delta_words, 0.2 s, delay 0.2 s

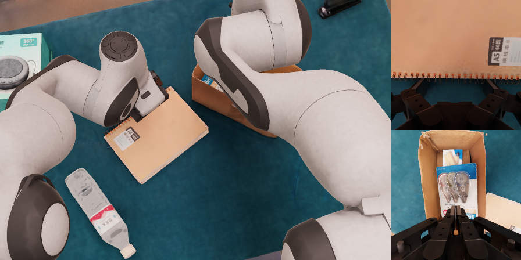R 108 1031 483, 0 100 0, -51 0 -86, 1. L -142 1242 453, 0 100 0, -76 0 -65, 85. Camera 1252, 0 95 30, 100 0 0

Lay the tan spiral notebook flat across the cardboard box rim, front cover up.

R right 0 close 1 L right 16 up 4 near 35 ccw 3 open 1
